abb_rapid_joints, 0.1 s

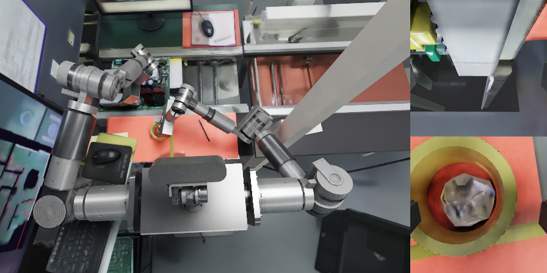R joints 156 -113 -138 -66 44 98 -14, 369 164 182, 13 37 -92, 98 -17 7, 77. L joints 164 -108 -85 -56 34 -66 -125, 523 362 220, 1 68 -74, -100 0 -1, 79. Camera -28 -38 1248, 29 0 -96, -4 -100 -1
T_ROB_R: MoveAbsJ [156.5,-112.8,-138.3,-65.9,44.3,97.6,-13.9], vmax, fine, tool0;
T_ROB_R: g_MoveTo 76.7;
T_ROB_L: MoveAbsJ [164.3,-108.5,-85.0,-55.7,34.4,-66.0,-124.8], vmax, fine, tool0;
T_ROB_L: g_MoveTo 79.4;

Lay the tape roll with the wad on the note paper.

T_ROB_R: MoveAbsJ [156.6,-112.7,-137.6,-65.7,43.7,97.9,-13.7], vmax, fine, tool0;
T_ROB_R: g_MoveTo 75.0;
T_ROB_L: g_MoveTo 80.0;
